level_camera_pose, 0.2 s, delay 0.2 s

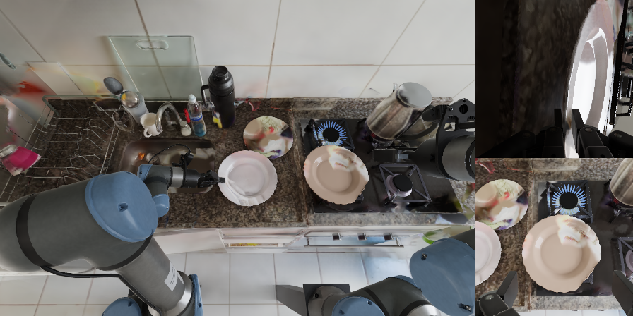R 376 491 258, -1 87 50, 100 1 -1, 88. L -69 888 345, 86 50 12, 50 -86 7, 11. Camera 915, 0 89 45, 100 0 0
R594623315499587550600501499088 L483722336586550512550414507011

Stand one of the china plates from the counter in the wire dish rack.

L482717336586550512550414507000
